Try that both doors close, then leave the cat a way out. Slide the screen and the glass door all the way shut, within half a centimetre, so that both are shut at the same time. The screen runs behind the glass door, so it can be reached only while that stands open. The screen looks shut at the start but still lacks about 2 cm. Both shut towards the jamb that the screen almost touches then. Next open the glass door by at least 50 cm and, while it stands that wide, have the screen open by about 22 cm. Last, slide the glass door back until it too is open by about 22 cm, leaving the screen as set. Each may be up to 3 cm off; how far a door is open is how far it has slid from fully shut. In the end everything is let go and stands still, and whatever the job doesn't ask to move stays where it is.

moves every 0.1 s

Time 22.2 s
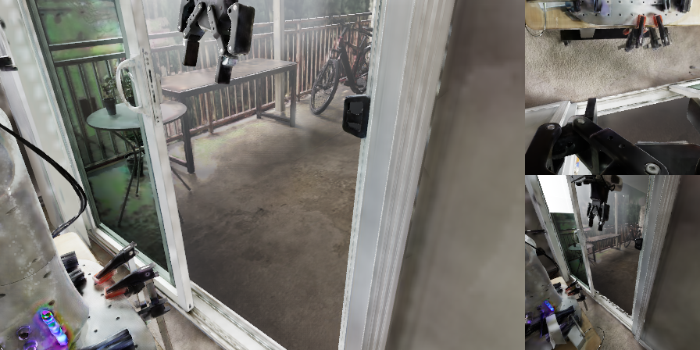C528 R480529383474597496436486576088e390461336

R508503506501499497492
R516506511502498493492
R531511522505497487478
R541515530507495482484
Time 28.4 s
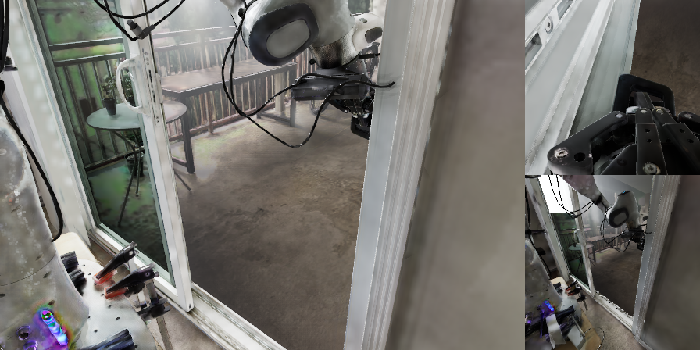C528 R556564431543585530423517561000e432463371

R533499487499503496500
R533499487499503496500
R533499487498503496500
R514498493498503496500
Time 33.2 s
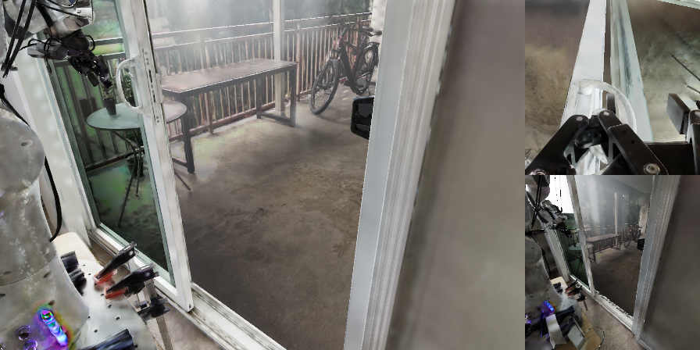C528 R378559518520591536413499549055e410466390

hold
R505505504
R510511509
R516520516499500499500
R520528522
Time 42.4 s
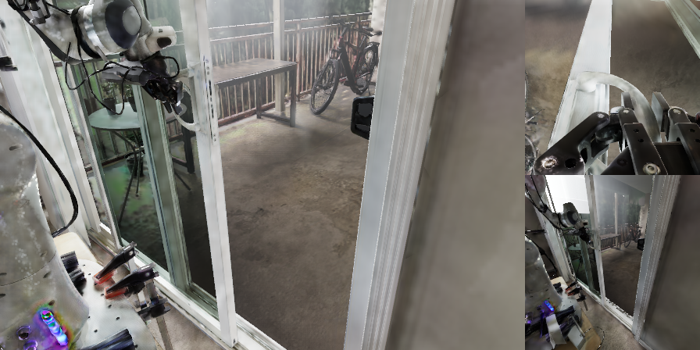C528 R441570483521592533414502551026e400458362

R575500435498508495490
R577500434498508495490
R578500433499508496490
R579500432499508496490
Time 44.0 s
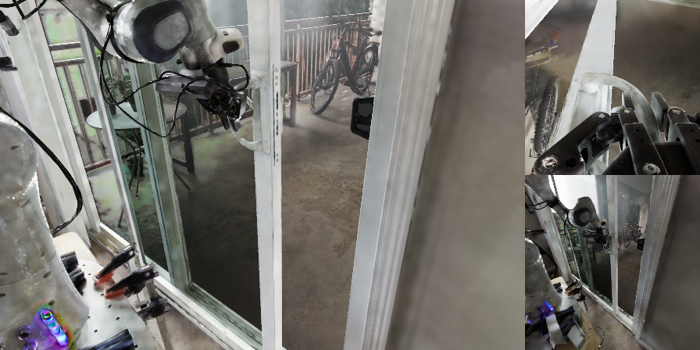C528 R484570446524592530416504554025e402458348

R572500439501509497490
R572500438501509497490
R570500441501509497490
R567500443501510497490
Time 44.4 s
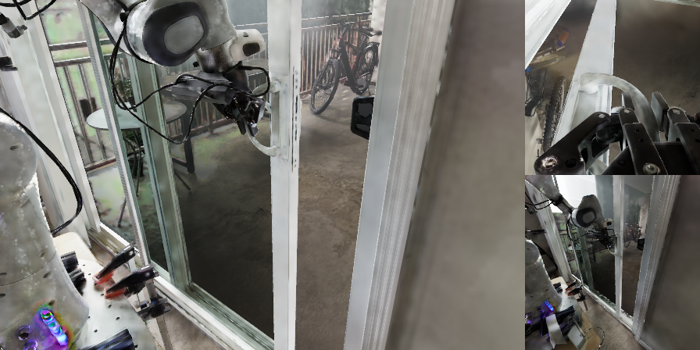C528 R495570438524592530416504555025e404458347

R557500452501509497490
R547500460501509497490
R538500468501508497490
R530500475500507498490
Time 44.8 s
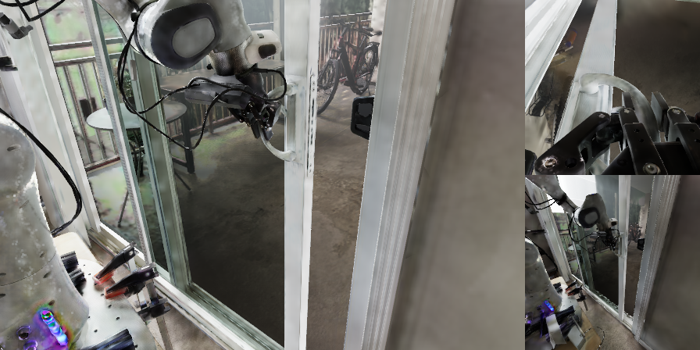C528 R502570432526592530418504557025e406458347

R525500479500507498490
R522500481500506498490
R522500482500506498490
R522500482500506498490
R525500479500506498490
R529500476501506498490
R532500473500506498490
R536500470500506498490
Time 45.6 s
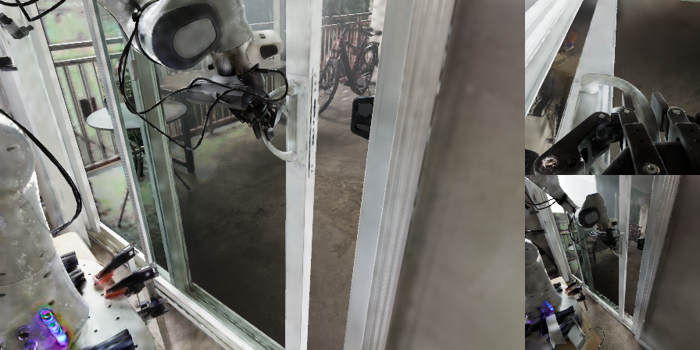C528 R502570431526592530418504557025e406458347

R540500466500507498490
R544500463500507498490
R549500459500507498490
R553500455500507497490
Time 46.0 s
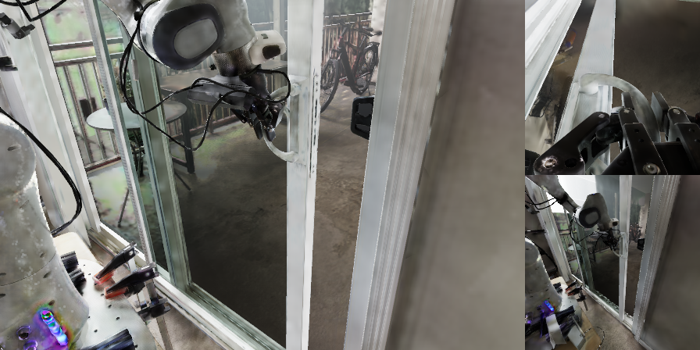C528 R503570431525592531418503557025e406458347

R558500450500508497490
R562500447499508497490
R567500443499508496490
R570500441499509496490
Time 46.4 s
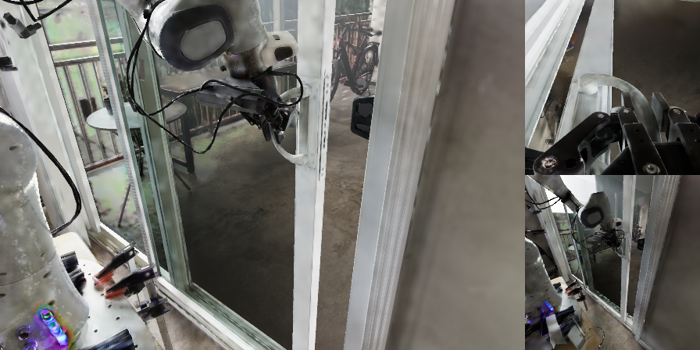C528 R508570426524592532418502557026e408458347

R574500437499509496490
R577500435498509496490
R576500435498509496490
R574500436498509495490
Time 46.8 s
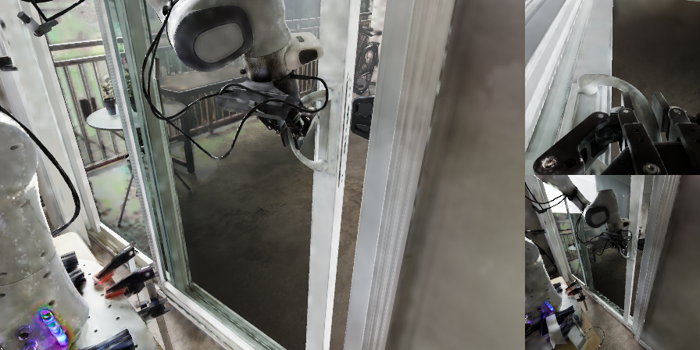C528 R517570419524592532418501557026e411458348

R570500440498510495490
R565500445498510496490
R558500450497509496490
R552500455497508496490
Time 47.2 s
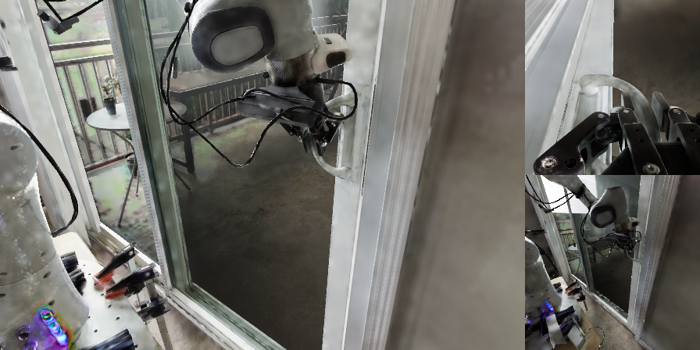C528 R527570410525591532419502559026e415458350

R547500460498507496490
R542500463498506497490
R540500466498506497490
R538500467497506496490
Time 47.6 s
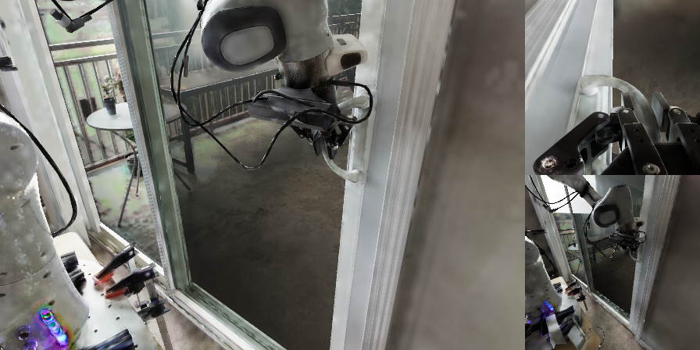C528 R532570406525591532419501559026e417458352

R541500465497507495490
R544500462496508494490
R547500459496508493490
R551500456495509493490
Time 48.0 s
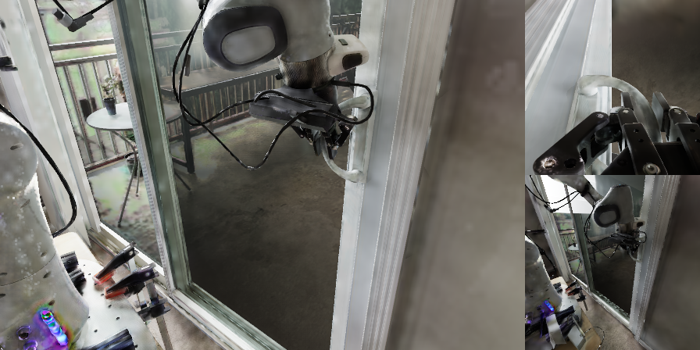C528 R532570406524591532419500559027e418458352

R551500456495509492490
R551500456494509492490
R534500471496508494490
R518499485498506497490
R503499497500505499490
R489499510502504501490
R479499517503503502490
R470500525504502504490
R470500525504502504490
R470500525504502504490
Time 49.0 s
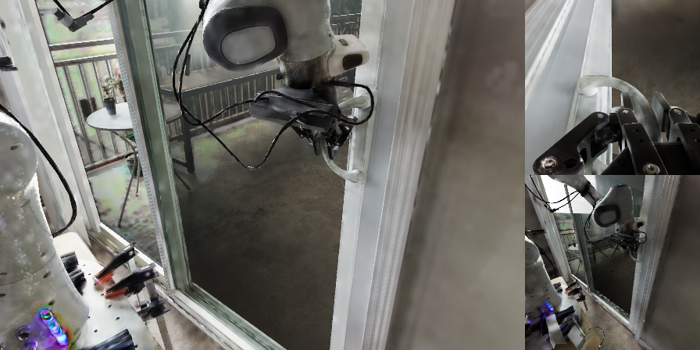C528 R532570406524591533419500559027e418458352

R470500525504502504490
R470500525504502504490
R470500525504502504490
R470500525504501504490
R470500525504501504490
R470500525504501504490
R467500529504501504490
R463500532505500505490
R461500534505500505490
R458500537505500505490
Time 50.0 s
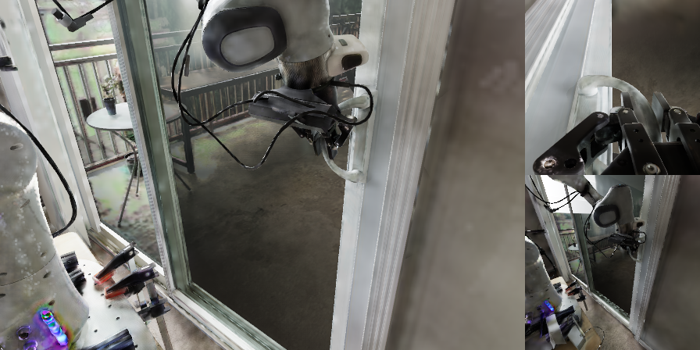C528 R532570406524591533420500560027e418458352

R455500539505500505490
R453500541505499505490
R449500544504498506490
R446500547504498506490
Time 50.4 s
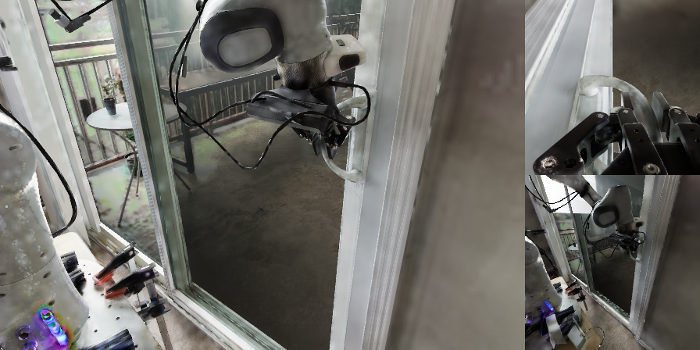C528 R531570407526591532421501561026e417458351

R442500550504497506490
R439500553505497506490
R436500556505496506490
R433500558505496506490
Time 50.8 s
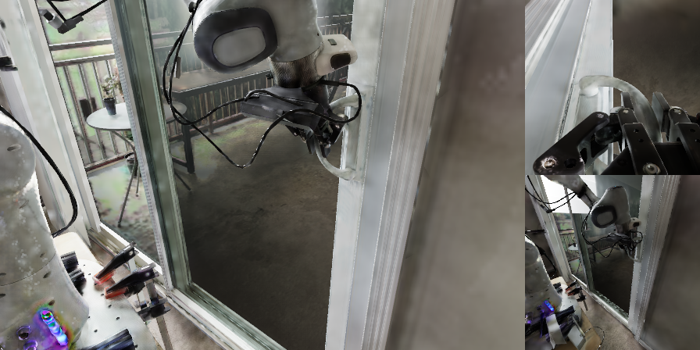C528 R529570409526591532421501561026e416458351

R430500560505496506490
R428500562505496506490
R426500564504496506490
R425500565504495506490
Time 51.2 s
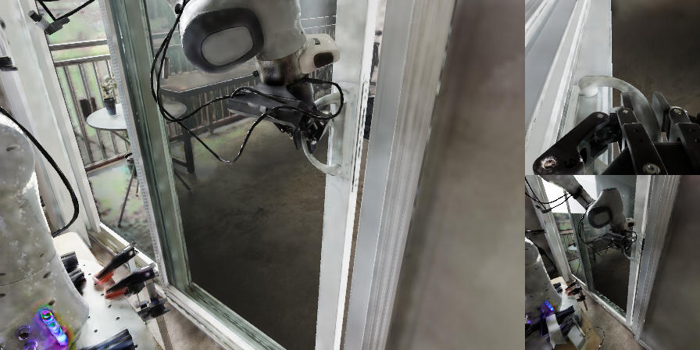C528 R522570415525591533421499561027e413458349

R423500567504495505490
R422500567504495505490
R421500568504496504490
R421500569503496504490
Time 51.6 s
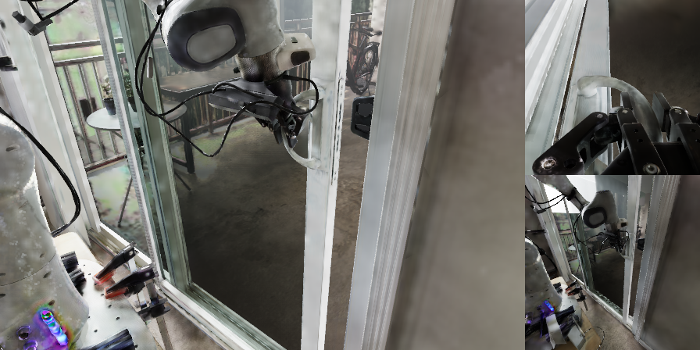C528 R512570423523591534420498560028e409458348

R420500569503496503490
R420500570503496503490
R421500569503496502490
R422500568503496502490
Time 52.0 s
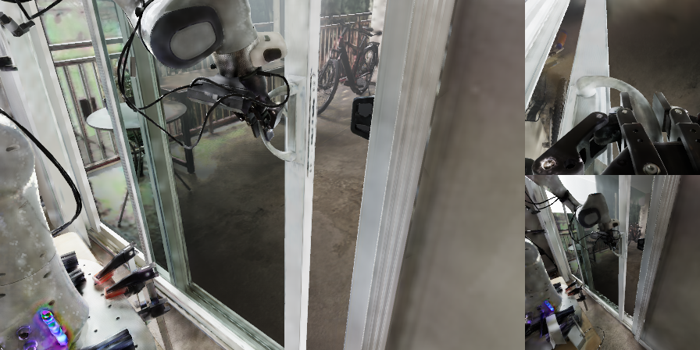C528 R500570433521592534419497559028e405458348

R424500567503496502490
R425500566503496501490
R427500565503496501490
R428500564503497500490
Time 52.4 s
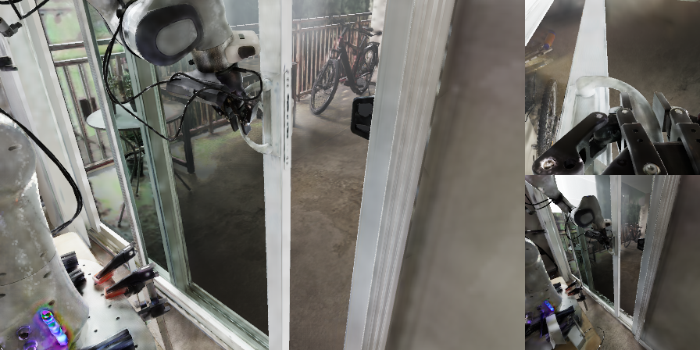C528 R487570444519592534418496557028e403458348

R430500563504497500490
R431500562504497500490
R432500561504497500490
R432500561504497500490
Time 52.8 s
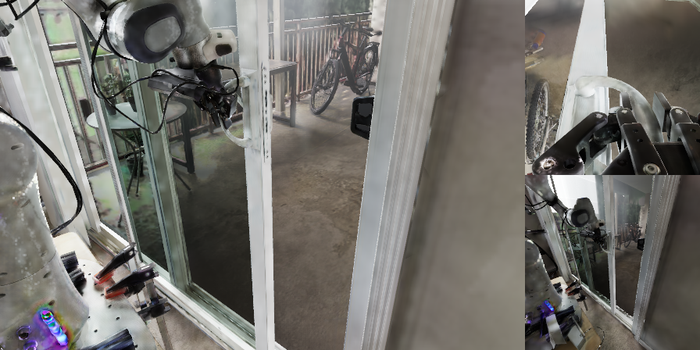C528 R475570454519592535418496557028e401458350

R433500560504496500490
R433500560503496500490
R432500561503496500490
R431500562503496500490
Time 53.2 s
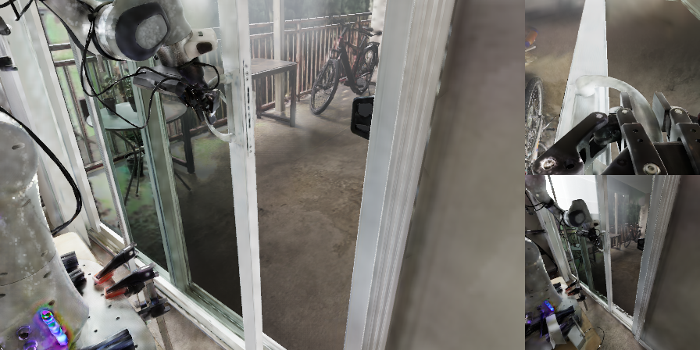C528 R465570463519592534417496556028e400458353

R430500563504496500490
R430499563504496501490
R429499564504496501490
R429499564504495501490
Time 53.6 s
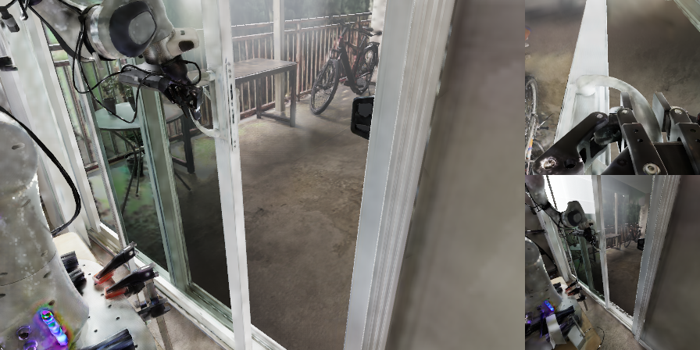C528 R454570472520592534417498555028e399458356

R429499564504495502490
R429499564505495502490
R430499564505496502490
R430499564505496502490
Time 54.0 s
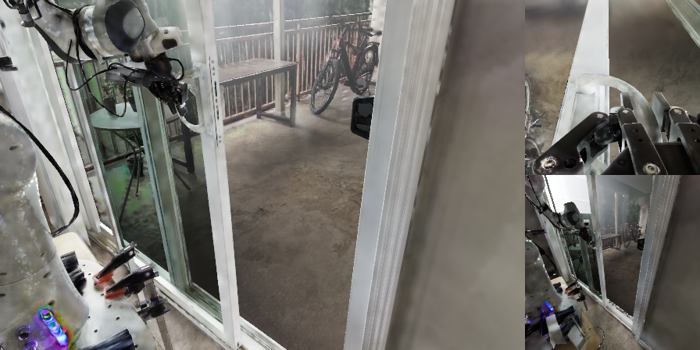C528 R442570482521592534416499554027e400458361

R432499562505496503490
R434499560505496504490
R440499555506496505490
R446499551506496505490
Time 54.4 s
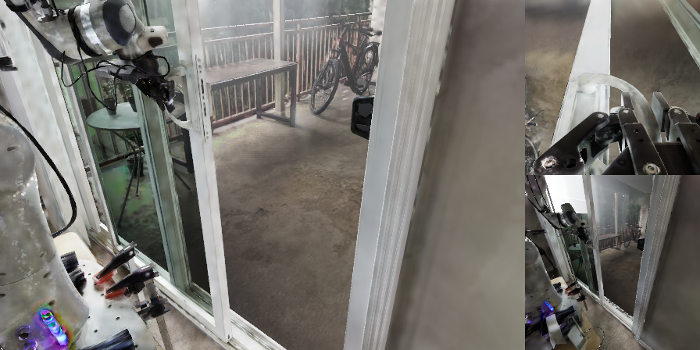C528 R433570490521592533415501553026e402458366

R455499543506496505490
R463499536506497505490
R469499531507497504490
R473499527507498504490
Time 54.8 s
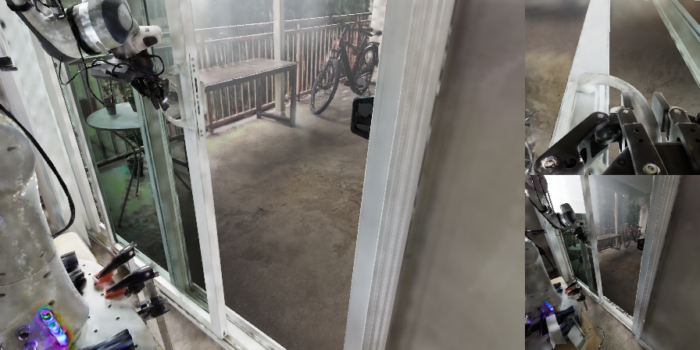C528 R429570493520592533415500552026e403459368

R475499526507498504490
R475499526507498504490
R475499526507498504490
R475499526507498504490
R486499515504500501490
R496499504502501499490
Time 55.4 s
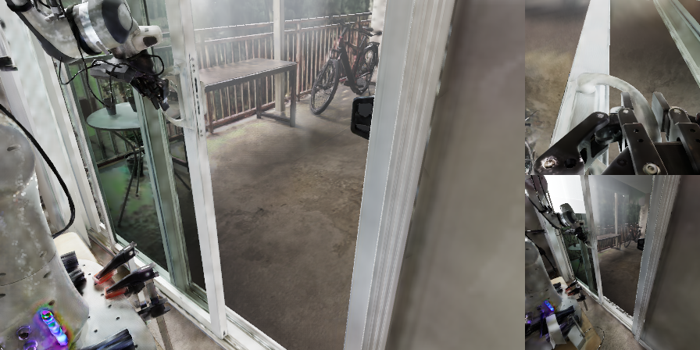C528 R429570493521592533415500552026e403459368

R495498503502501499524
R494496501502501499524
R488488492502501499524
R483480481502500499516
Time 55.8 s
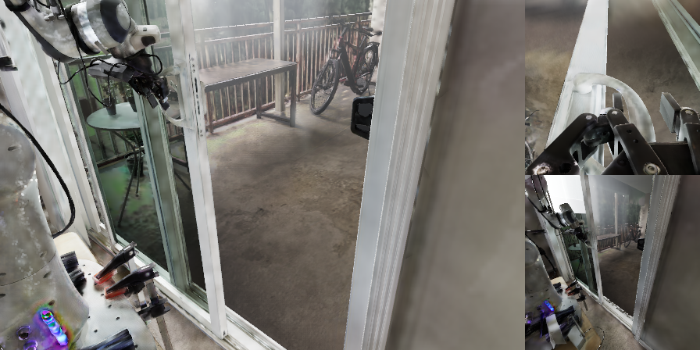C528 R427569494520592534415499552047e402459366

R493468461502502498500
R505460441501502497493
R535462430501503495482
R558467426501504494484
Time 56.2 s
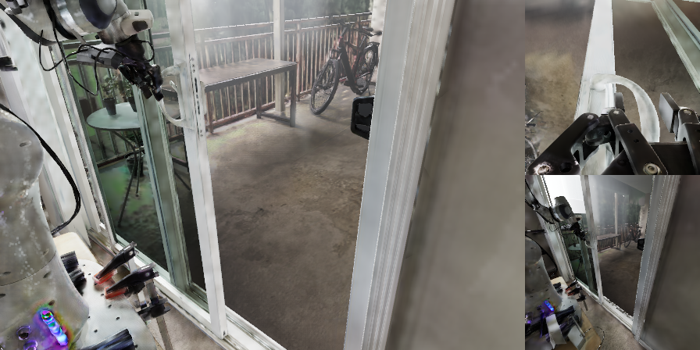C528 R429559483521592534416499554036e395458354

R574476428501505493479
R579484431501505494488
R580489436500505495479
R581492440500505495489
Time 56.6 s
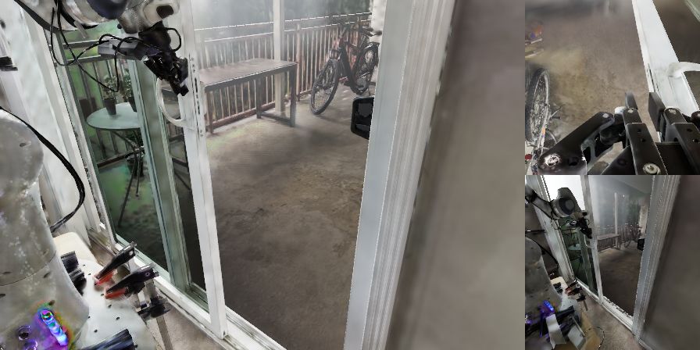C528 R454553466527591533419502559015e391460342

R583494444499503494489
R585495448499502492500
R587497452499501491500
R589499456499501490500
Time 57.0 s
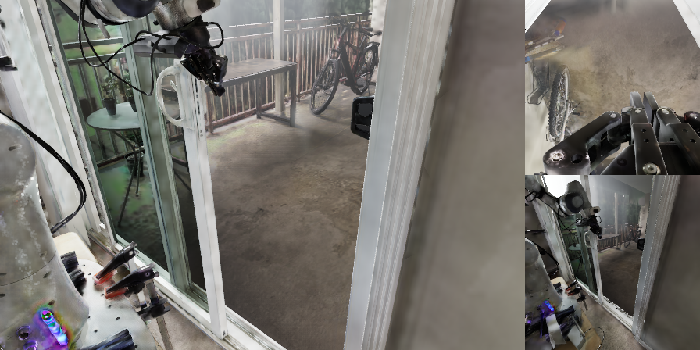C528 R479550451531590532422505562008e392460340

R590502459499500491500
R592503463498500491500
R594503466498500491495
R596502468497500491495
